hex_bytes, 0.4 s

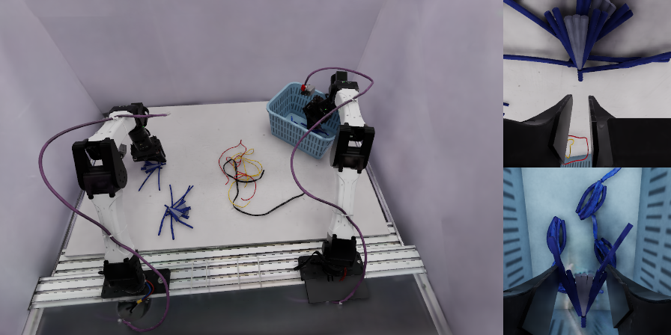R 242 784 761, -48 80 36, 62 2 79, 51. L -367 815 609, 0 100 -1, -29 1 96, 21. Camera 864, -1 82 57, 100 1 0

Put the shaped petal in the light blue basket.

7B87F48B38097AA7FD7AA807810883800800800C0F
